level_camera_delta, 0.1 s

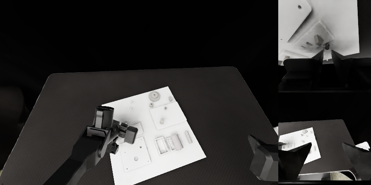R 303 323 69, 2 65 76, 100 2 -5, 86. L -102 564 197, 20 81 55, -94 0 34, 21. Camera 605, -3 84 55, 100 3 0

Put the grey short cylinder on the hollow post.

R500500500500500500501 L499510499500499500498
